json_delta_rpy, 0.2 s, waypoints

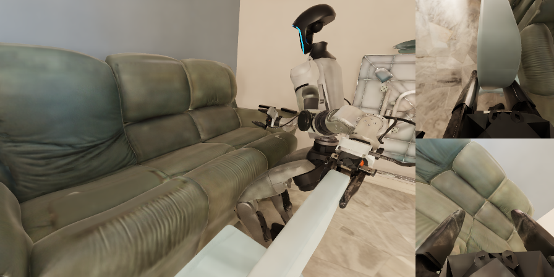R 285 -99 689, 98 14 14, 1 -74 67, 77. L -190 466 671, 14 68 -72, 99 -7 13, 33. Camera -234 891 902, 63 -71 -31, -74 -67 1

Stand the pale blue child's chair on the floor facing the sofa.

{"right": {"position": {"x": 0.4, "y": 0.4, "z": 0.6}, "rotation": {"roll": -0.4, "pitch": -0.3, "yaw": 0.5}, "grip": 1.00}, "left": {"position": {"x": -22.1, "y": -26.7, "z": -22.3}, "rotation": {"roll": -1.7, "pitch": -1.5, "yaw": 0.9}, "grip": 0.34}}
